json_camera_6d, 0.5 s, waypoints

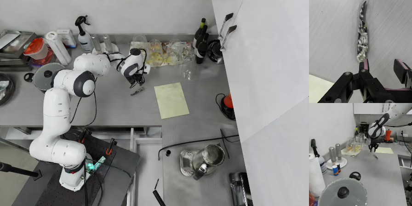R -115 -155 1491, 0 46 89, -57 -73 37, 45. Camera 1328, 0 -45 -89
{"arm": {"position": [-0.115, -0.155, 1.491], "rotation": [-0.819, 0.509, -0.264, -0.573, -0.730, 0.373], "gripper": 0.045}}

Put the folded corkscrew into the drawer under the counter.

{"arm": {"position": [-0.111, -0.106, 1.519], "rotation": [-0.825, 0.506, -0.251, -0.565, -0.738, 0.370], "gripper": 0.036}}
